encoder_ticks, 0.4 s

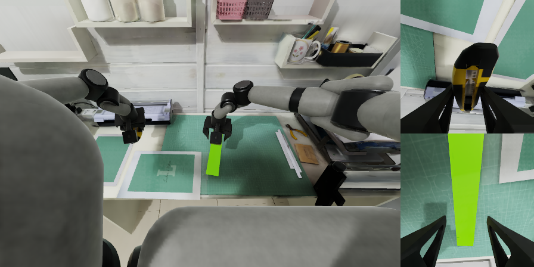R joints -61 18 -68 -71 -36 -35 -70, 515 -11 55, 0 0 -100, 17 99 0, 68. L joints -58 64 -59 -90 -58 -46 -41, 514 321 110, 26 6 -96, -25 97 -1, 41. Torso joints 595. Base. Camera 63 61 547, 70 0 -72, 0 -100 0
1359,2255,1277,1241,1643,1653,1255,68,1391,2775,1373,1028,1385,1524,1576,41,595,0,0,2048

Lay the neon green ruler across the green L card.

1363,2251,1280,1246,1635,1657,1254,68,1389,2775,1372,1028,1388,1524,1572,0,595,0,0,2048
